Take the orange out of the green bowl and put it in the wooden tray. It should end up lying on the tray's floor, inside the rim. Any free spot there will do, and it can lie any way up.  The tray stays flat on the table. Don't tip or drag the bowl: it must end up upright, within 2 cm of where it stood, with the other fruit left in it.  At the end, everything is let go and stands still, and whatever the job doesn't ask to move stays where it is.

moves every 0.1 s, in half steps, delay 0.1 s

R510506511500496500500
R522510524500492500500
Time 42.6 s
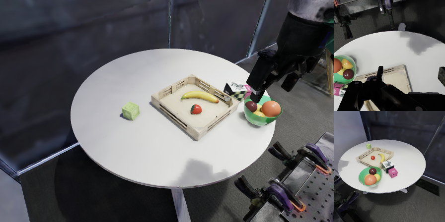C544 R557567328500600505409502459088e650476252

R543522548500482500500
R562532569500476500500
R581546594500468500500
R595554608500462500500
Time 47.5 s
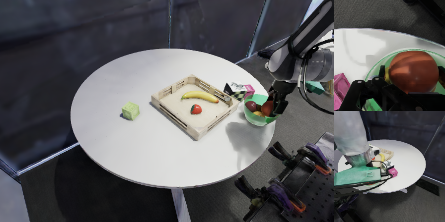C544 R612639392500600500479500402083e614482324

R497508503
R497508503
R496508501
R498508501
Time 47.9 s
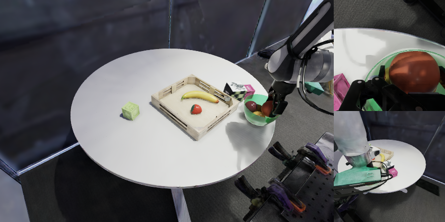C544 R612640392500600500479500402083e614482325

R500506500
hold
hold
hold
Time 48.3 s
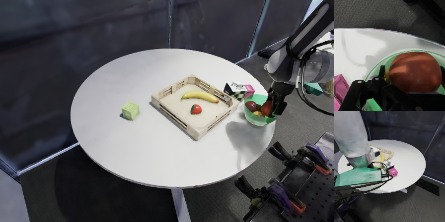C544 R612641392500600500479500402083e614483326

hold
hold
R500498500500500500460
R500498500500500500460
R500498500500500500460
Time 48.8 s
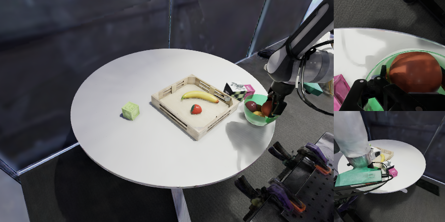C544 R612641392500600500479500402075e614483326

R499498498500500500460
R499500498500500500460
R499500498500500500460
R499500498500500500460
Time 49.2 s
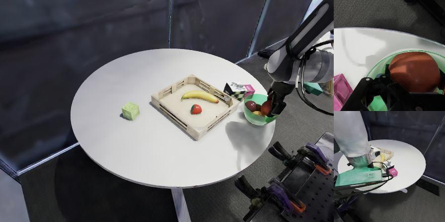C544 R612640392499600500479500402068e614483326

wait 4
R499488498
R497474499
R495450498
R493426498
R487396494
R481374490
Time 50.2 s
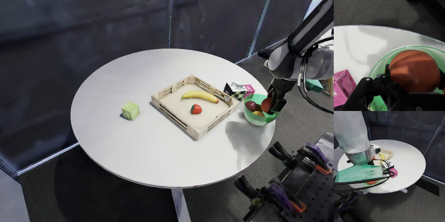C544 R611636394500600502480502402068e615481323

R443372491496500500490
R410380493496498500490
R374408499496492500490
R356436508495490498490
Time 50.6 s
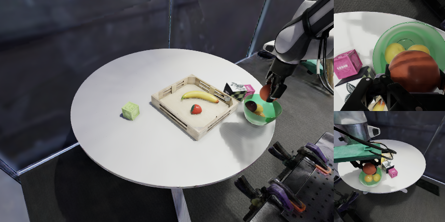C544 R602620396498600502482501402068e618475312

R349464517496486495490
R349482524495486493490
R349498530497486491490
R351508536497486491490
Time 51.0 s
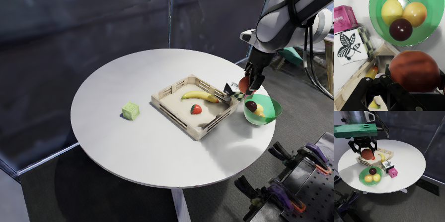C544 R577613397496600502490501401068e614475310

R351518540497486491490
R349524543497486491490
R350530545497486491490
R348536543497486491490
